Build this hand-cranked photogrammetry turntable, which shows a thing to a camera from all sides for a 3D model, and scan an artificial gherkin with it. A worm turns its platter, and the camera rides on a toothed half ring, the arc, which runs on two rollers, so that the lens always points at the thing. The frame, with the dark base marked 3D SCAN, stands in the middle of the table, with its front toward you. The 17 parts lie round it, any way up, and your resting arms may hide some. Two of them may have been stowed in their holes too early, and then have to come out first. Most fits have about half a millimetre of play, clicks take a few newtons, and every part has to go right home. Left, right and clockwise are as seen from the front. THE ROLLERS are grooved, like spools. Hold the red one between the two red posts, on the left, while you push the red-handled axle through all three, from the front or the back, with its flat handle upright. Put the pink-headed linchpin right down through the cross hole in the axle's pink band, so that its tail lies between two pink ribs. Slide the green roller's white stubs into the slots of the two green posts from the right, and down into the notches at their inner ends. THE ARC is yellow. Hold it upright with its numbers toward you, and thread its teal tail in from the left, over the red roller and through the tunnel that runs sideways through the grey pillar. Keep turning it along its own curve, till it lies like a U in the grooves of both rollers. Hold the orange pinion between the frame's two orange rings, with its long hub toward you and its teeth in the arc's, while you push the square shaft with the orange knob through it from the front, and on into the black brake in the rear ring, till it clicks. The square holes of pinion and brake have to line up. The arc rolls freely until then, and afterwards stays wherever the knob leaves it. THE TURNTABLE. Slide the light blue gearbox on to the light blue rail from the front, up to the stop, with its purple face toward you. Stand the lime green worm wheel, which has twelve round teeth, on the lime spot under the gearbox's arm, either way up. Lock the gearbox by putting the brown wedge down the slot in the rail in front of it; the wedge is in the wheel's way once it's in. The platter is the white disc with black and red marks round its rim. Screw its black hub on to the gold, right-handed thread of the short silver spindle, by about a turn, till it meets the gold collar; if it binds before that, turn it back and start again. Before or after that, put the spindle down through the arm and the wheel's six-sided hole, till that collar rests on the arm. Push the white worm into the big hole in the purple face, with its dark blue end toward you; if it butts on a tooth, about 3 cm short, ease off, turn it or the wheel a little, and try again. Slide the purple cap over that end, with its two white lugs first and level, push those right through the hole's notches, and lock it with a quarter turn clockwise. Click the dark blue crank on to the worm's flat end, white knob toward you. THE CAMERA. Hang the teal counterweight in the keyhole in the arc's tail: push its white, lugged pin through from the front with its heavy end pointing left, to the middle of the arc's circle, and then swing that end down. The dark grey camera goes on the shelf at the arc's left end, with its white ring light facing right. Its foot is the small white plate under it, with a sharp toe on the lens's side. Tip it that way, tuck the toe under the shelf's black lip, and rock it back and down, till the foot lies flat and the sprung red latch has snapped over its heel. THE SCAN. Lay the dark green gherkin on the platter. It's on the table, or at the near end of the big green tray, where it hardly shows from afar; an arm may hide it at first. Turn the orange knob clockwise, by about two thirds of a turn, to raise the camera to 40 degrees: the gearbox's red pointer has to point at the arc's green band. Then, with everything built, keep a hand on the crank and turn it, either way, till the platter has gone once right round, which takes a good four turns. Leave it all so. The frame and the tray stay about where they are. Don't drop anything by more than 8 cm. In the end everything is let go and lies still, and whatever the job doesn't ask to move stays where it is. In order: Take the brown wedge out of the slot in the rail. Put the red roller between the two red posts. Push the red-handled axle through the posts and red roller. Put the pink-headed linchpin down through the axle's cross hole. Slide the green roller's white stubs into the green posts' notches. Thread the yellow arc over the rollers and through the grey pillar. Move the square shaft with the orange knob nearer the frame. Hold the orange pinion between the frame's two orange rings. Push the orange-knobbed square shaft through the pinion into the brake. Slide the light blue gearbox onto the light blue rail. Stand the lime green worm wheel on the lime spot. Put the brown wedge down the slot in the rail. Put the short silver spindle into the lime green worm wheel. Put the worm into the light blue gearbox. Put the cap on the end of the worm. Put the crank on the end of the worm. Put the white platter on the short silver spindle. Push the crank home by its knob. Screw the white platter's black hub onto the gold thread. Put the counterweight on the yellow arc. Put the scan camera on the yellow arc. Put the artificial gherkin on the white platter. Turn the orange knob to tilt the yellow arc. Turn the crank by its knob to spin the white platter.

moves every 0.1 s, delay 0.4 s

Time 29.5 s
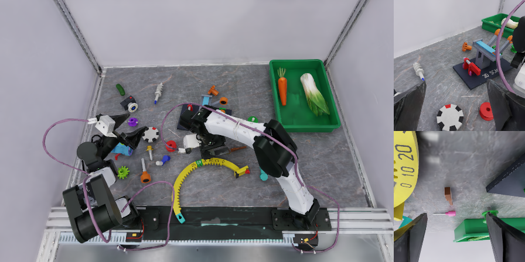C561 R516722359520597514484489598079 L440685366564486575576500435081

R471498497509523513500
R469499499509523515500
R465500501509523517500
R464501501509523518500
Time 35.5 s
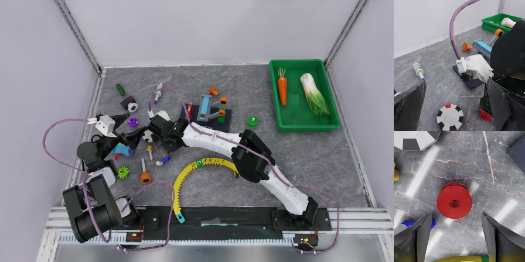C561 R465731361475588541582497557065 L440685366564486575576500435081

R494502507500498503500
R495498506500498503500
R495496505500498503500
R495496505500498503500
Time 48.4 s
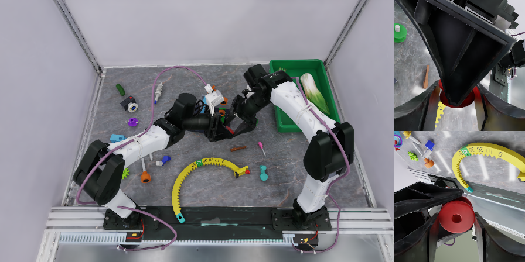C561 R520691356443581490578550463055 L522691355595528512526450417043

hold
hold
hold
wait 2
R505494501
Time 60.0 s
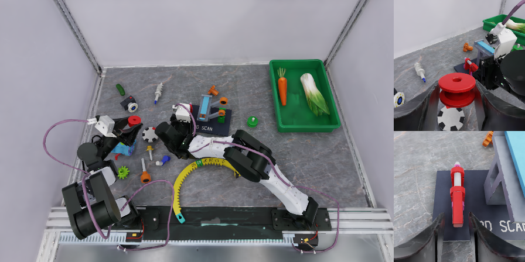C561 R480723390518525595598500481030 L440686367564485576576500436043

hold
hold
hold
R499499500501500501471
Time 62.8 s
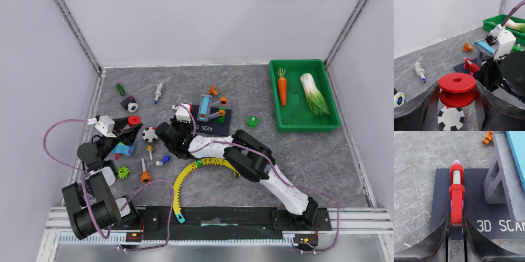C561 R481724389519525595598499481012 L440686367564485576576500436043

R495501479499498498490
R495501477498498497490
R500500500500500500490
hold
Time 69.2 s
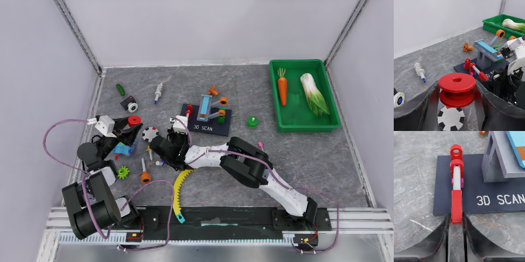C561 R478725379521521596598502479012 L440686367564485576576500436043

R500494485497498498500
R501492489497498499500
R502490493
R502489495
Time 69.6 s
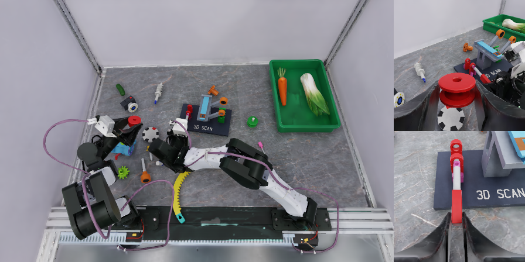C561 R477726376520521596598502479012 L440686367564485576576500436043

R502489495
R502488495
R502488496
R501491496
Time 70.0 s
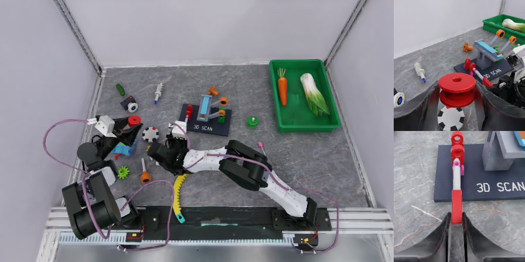C561 R477727375519522596598501480012 L440686367564485576576500436043

R501497497
R501503498
R501506499
R501505500
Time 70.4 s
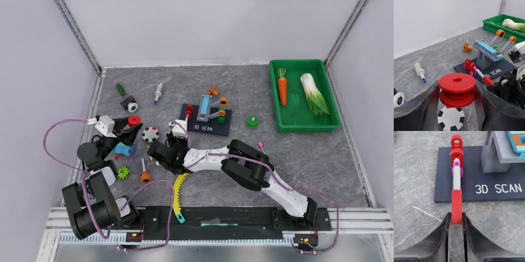C561 R477723374519523595598502480012 L440686367564485576576500436043

R501504500
R501504500
R500504500
R500503501
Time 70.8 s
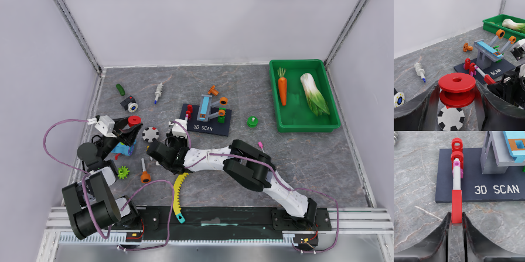C561 R477723373518524595598502481012 L440686367564485576576500436043

R500503501
R500503501
R500502501
R500502501
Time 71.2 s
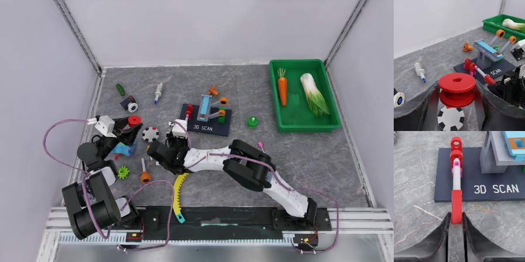C561 R478723373518524595598501481012 L440686367564485576576500436043

R500503501
R499502501
R500502501
R500503501
R500503500
R500503500
R500503500
R500502500
hold
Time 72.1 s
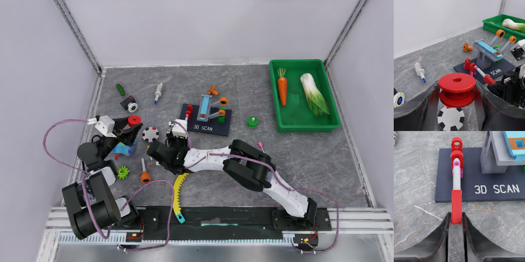C561 R477723373518524595598502481012 L440686367564485576576500436043

hold
hold
hold
L502500514493502496490
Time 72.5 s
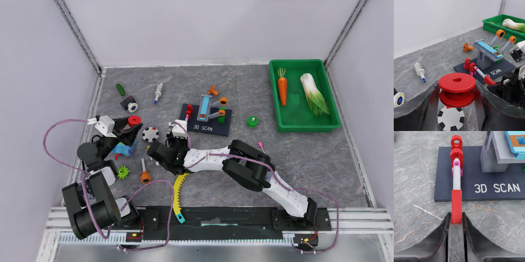C561 R478724373518524595598501481012 L440686367564485576576500436043

L504501529486503492490
L507504541480504489490
L507514546474502486490
L509522545470500486490
L511524544469500487490
L515525541468500488490
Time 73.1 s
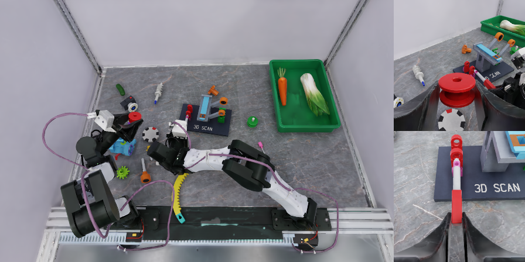C561 R478724373518524595598501481012 L441682373567486573573495432043

L518527539467500489490
L521531534466499491490
L524533531466500493490
L527535527466500495490
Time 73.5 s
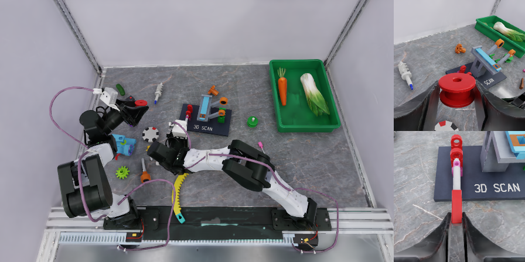C561 R478724373519524595598501481012 L446685387569497572569472433043

L529536524466500496490
L531538518466500498490
L533538514467500499490
L534538509467500501490
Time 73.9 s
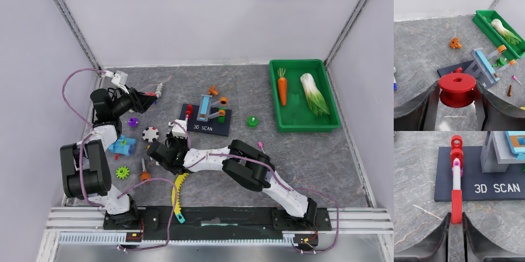C561 R477724373518524595598501481012 L453690398571512569565451442043

L535538505467501502490
L535538500468501504490
L532536495470501505490
L523531492475500505490
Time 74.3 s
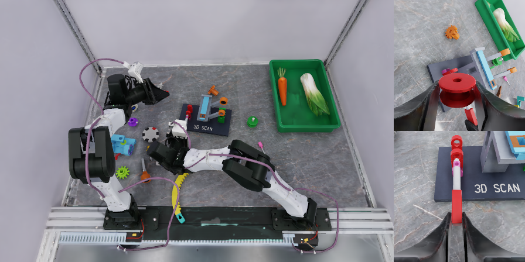C561 R477724373518524595598501481012 L464698405573530562564437456043

L518527490478500505490
L514523491481500504490
L514520492484500504490
L514519491486501503490
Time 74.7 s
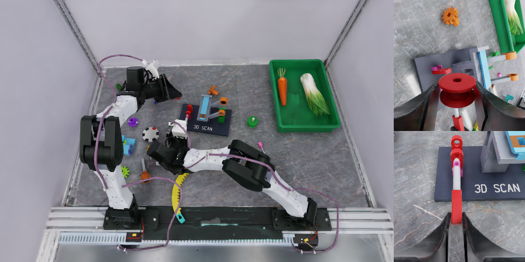C561 R477724373518524595598501481012 L476706406573548550566430471043

L512517491487501503490
L508514494490500502490
L505513496493500501490
L504514496495499500490
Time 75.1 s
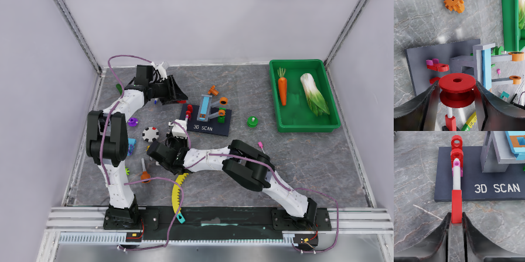C561 R477724373518524595598501481012 L480710405571557542569430479043

L504515497496500500490
L505517497496500499490
L505516497497500499490
L504514497
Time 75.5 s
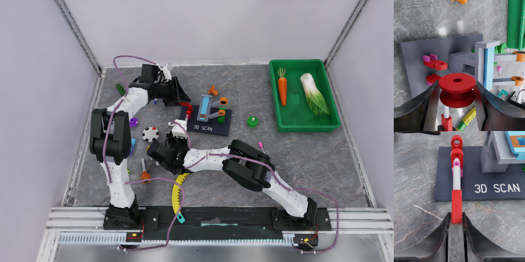C561 R477724373518524595598501481012 L481712404570561538570430483043

L504511498
L503511498
L503511498
L503511498
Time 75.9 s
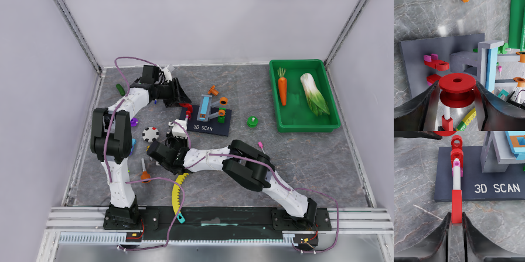C561 R477724373518524595598501481012 L482714403569561538570430484043

L503510497
L502507498
L501502499
hold
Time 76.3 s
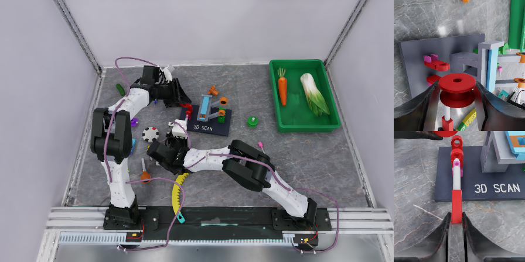C561 R477724373518524595598501481012 L482715403570561538570430485043

hold
hold
hold
L500500499
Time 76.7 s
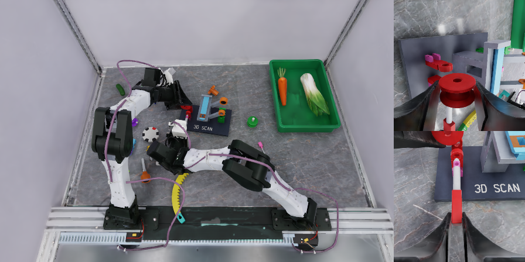C561 R477724373518524595598501481012 L482717403570562537570430486043

hold
L500501499
L500502498
L500502498
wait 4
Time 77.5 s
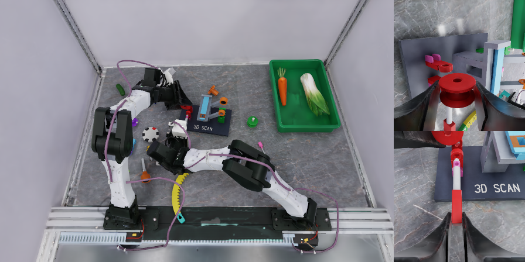C561 R477724373518524595598501481012 L482717403570562537570430486043

L501500500
hold
L501501500
L502502499
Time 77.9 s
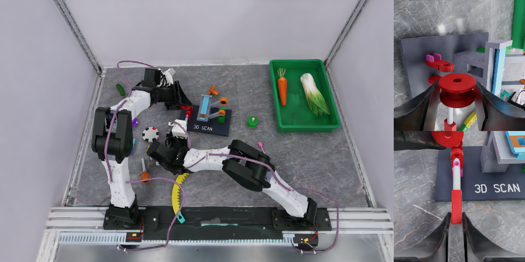C561 R477724373518524595598501481012 L482717403570562537570430486043

L502503499499500500490
L502503499
L502502500
L502502500
L502502500
L502502500
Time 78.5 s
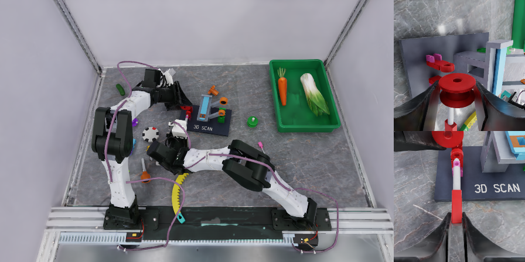C561 R477724373518524595598501481012 L482718402570561537570430486043

L501502500
hold
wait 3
L500501501
L501502501
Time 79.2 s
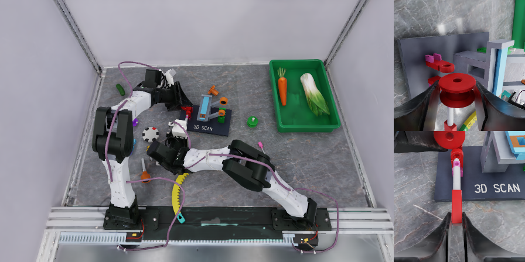C561 R477724373518524595598501481012 L483718402570562536570430486043

L501503500
L501503500
L501503500
L502504500
L502506500
L502507499
L502508499
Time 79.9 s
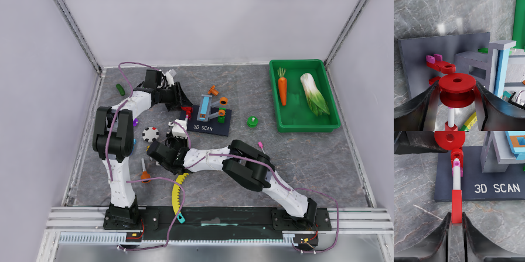C561 R477724373518524595598501481012 L483719402570562536570429486043

L502509499
L502511500
L503512499
L502510500
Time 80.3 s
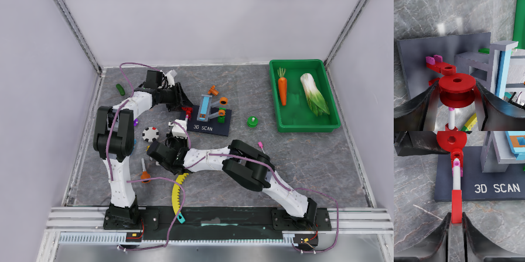C561 R477724373519524595598501481012 L484720402570562536569429486043

L502510500
L501509500
L501509500
L500507500
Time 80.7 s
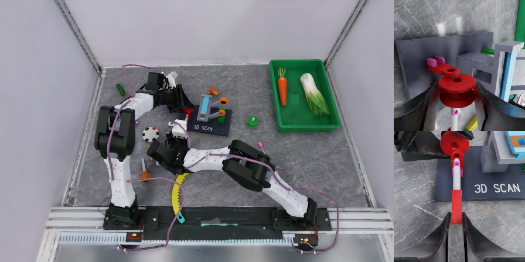C561 R477724373519524595598501481012 L485723402570562536569429486043

L499505500
L499503500
L499503500
L499502500
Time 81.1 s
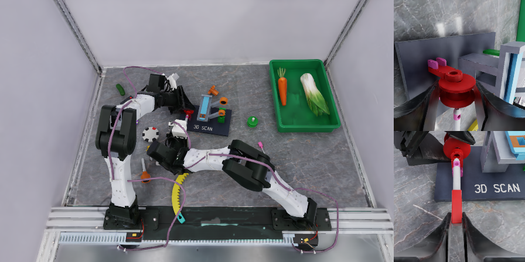C561 R477724373519524595598501481012 L485725402571561535569429486043

L499501501
L499500500
L499500500
hold
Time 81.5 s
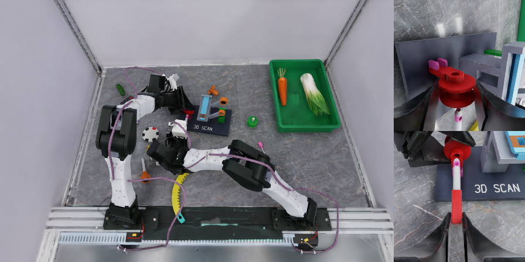C561 R477724373519524595598501481012 L485725402570561536569429486043

hold
hold
hold
R502500503499501500500
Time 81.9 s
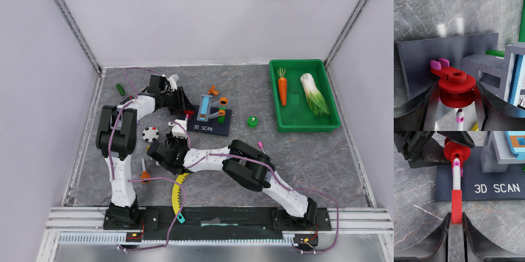C561 R477724373519524595598501481012 L485726402570562536570430486043

R503500506
R503501505
R504503506497501500500
R503504505496500499500
R503504506495500500500
R503506507494499500500
R504508506494499500500
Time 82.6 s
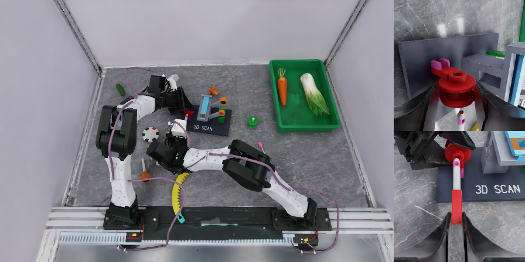C561 R477723374519524595598501481012 L485726402570562536570430486043

R504508506495499500500
R504507506496499500500
R502507505496499501500
R502506505497500501500
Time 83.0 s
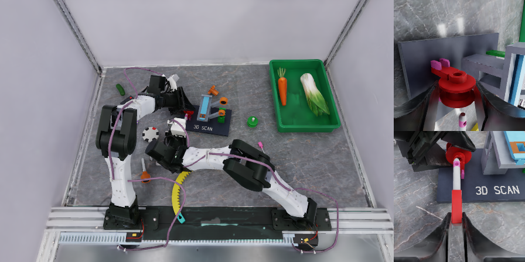C561 R477722374519525595598500481012 L485726402570562536570430486043

R503506505
R502504503
R500503501
R499502499
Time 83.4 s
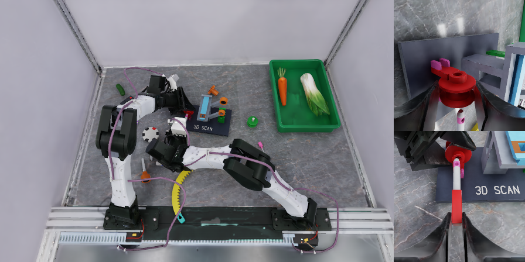C561 R477723375518527594598500481012 L485726402570562536570430486043

hold
hold
R499501500
R500501501
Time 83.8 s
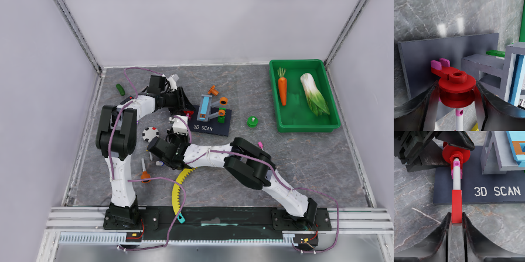C561 R478724376518529594598500481012 L485726402570562536570430486043

R500501502
R501502502
R501502503
R501502504
R501502504
R501502504
R500502503
R500502503
R500502502
R500502502
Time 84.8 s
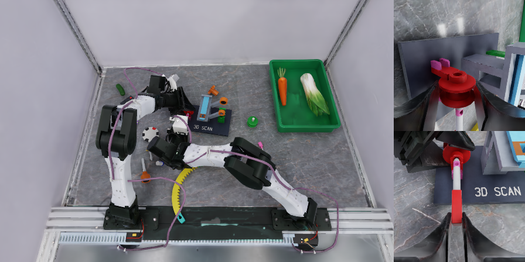C561 R478723376519529594598501480012 L485726402570562536570430486043

R501502502
hold
hold
hold
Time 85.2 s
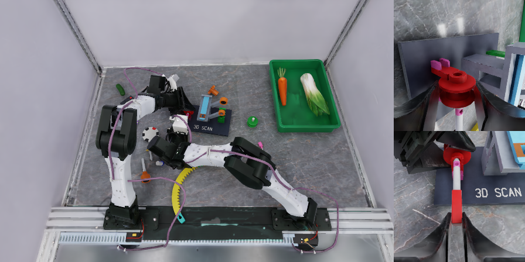C561 R478723376518529594598501481012 L485726402570562536570430486043

hold
hold
R500501501
R501501502
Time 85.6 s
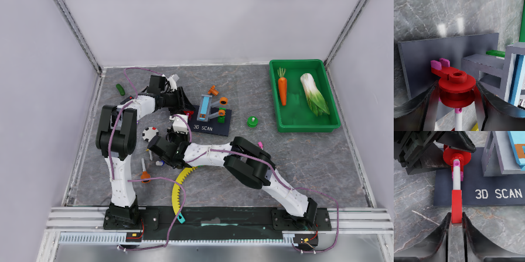C561 R478724377519528594598500481012 L485726402570562536570430486043

R501501503
R501500505
R501500506
R501500507
R501500507
R501500507
R501500508
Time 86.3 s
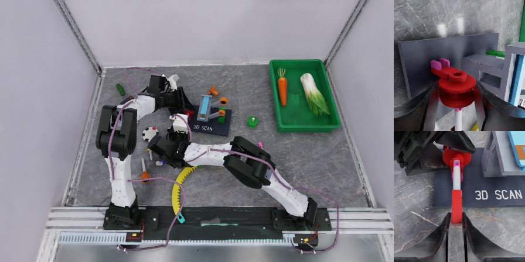C561 R478724378519528594598500480012 L485726402570562536570430486043

R502500509
R502500509
R502500509
R502500509
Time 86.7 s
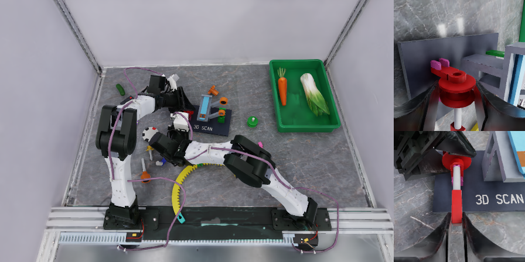C561 R479724380519528594598500480012 L485726402570562537570430486043

R502500509
R502500509
R501500509
R501500509
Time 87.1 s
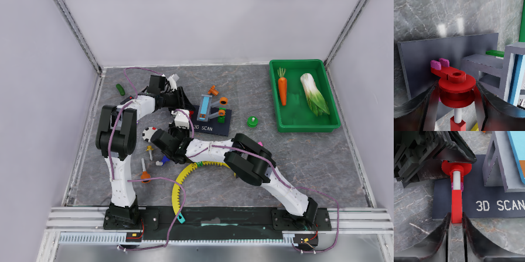C561 R479724383519529594598501480012 L485726402570562537570430486043

R502499510
R502499510
R502499511
R502499511
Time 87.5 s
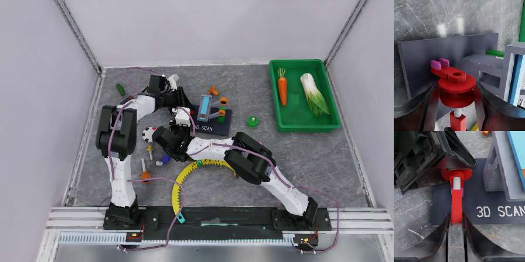C561 R480724385518528594598501480012 L485726402570562537570430486043

R502499511
R502499510
R501499508
R501499505
